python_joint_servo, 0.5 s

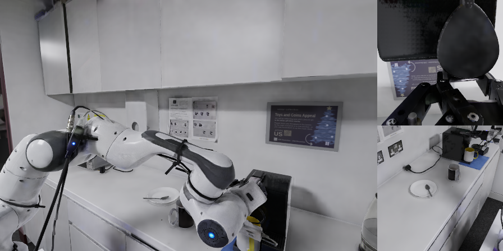R joints -51 32 -10 -88 108 112 -119, 587 -579 260, 100 5 -3, -5 100 4, 44. Camera -84 -778 559, 80 59 -12, 59 -81 0
arm.servo_j([-0.891, 0.558, -0.169, -1.541, 1.881, 1.956, -2.069])
arm.gripper.move(0.044)

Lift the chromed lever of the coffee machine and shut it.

arm.servo_j([-0.894, 0.556, -0.176, -1.563, 1.877, 1.946, -2.136])
arm.gripper.move(0.071)
